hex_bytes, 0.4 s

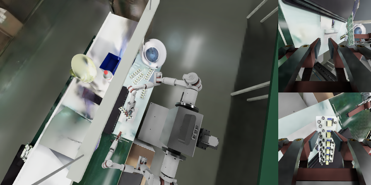R -102 1258 76, -20 82 -54, -75 -48 -46, 41. L -189 1295 -117, 27 66 70, 21 -75 62, 20. Camera 1418, 0 97 24, 100 0 0

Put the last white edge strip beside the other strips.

8157CF8667E37EC251FFF86DC899E972A7F07F6B91
